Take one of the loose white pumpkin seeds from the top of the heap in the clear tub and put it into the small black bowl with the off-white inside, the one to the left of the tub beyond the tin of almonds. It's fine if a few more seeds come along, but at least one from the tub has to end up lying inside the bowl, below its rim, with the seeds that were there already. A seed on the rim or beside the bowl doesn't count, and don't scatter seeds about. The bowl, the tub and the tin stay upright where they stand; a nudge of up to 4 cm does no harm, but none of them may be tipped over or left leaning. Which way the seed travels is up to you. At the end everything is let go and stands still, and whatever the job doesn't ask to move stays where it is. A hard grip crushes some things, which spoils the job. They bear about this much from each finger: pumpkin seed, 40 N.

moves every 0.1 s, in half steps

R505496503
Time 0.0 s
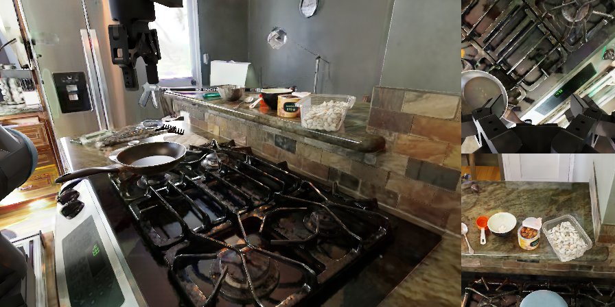C521 R458517381501600502486502401085

R522486506500494500500
R546472514500484500500
R573460523500476500500
R596452533498470501500
R618448544498464501500
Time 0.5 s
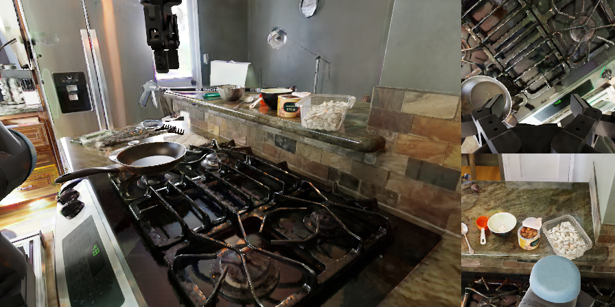C521 R472509385501600501502501400085

R637450553498458501500
R652458561499454502500
R665472570499450502500
R671488579499448502500
R674504587498446501500
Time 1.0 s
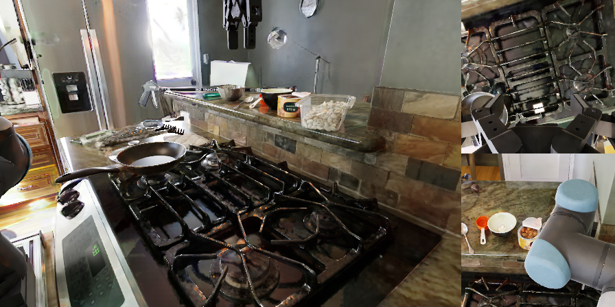C521 R509501401501600501538501408085

R671522592498446501500
R663540594498446501500
R652556592499448502500
R637568590499452502500
R621574585499454502500
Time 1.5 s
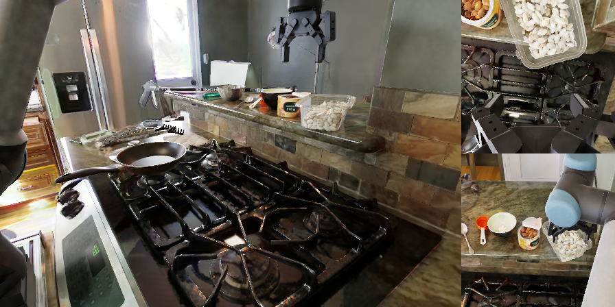C521 R544511421500600501571500430085

R603578577498458501500
R583574566498464501500
R563568555498472501500
R543554542499478502500
R524538527499486502500
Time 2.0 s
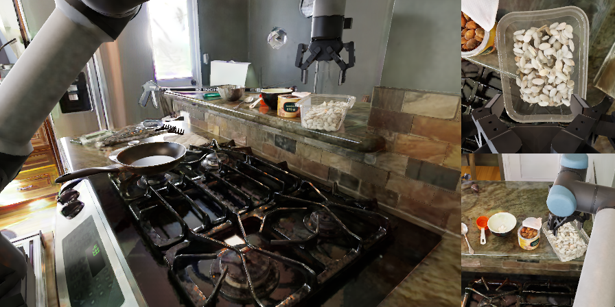C521 R561524434501600500586499449085

R510520512501494502500
R501510502
R498506501
R498504499
hold
hold
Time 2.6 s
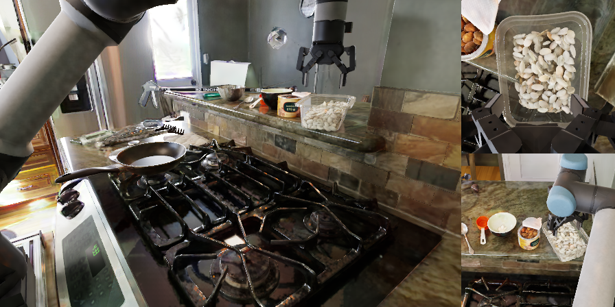C521 R562526435500600500587500450085

R499514498498500501460
R501524498498502501460
R501528498500504500460
R500530500500502500460
R499532498500502500473
